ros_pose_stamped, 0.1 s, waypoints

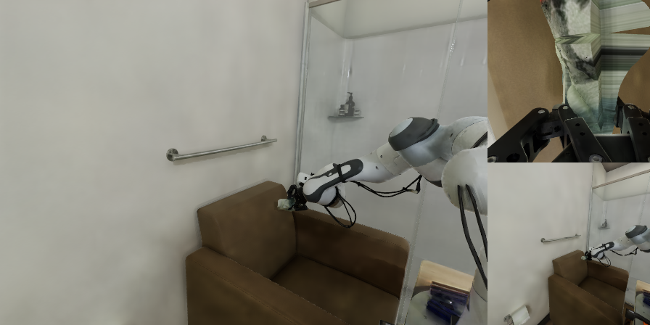R 687 -480 -33, 71 -10 -70, -68 21 -71, 39. Camera 126 529 456, 64 -74 -23, -75 -66 2
pose: {position: {x: 0.6866, y: -0.4802, z: -0.0327}, orientation: {x: -0.567, y: 0.728, z: -0.276, w: 0.269}}
gripper: {position: 0.0390}

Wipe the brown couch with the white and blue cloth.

pose: {position: {x: 0.6928, y: -0.4749, z: -0.0371}, orientation: {x: -0.571, y: 0.727, z: -0.270, w: 0.270}}
gripper: {position: 0.0010}
